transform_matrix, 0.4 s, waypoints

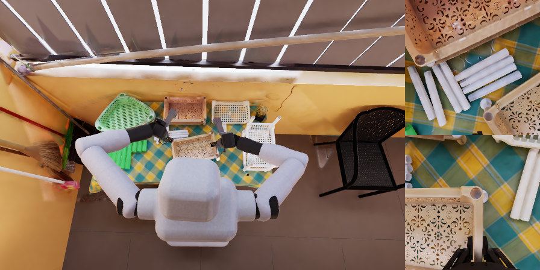R 347 -96 72, 15 19 -97, 19 -97 -16, 13. L 359 197 95, 3 -1 -100, -37 -93 -1, 0. Camera 7 -9 1309, 31 -1 -95, 2 -100 1
right matrix: 0.971 0.187 0.150 0.347 0.157 -0.969 0.190 -0.096 0.180 -0.161 -0.970 0.072; gripper: 0.013
left matrix: 0.927 -0.373 0.034 0.359 -0.373 -0.928 -0.007 0.197 0.034 -0.006 -0.999 0.095; gripper: 0.000

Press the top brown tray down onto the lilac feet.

right matrix: 0.931 0.221 0.290 0.342 0.160 -0.962 0.220 -0.099 0.327 -0.159 -0.931 0.056; gripper: 0.000
left matrix: 0.927 -0.374 0.009 0.365 -0.374 -0.927 -0.002 0.193 0.009 -0.002 -1.000 0.082
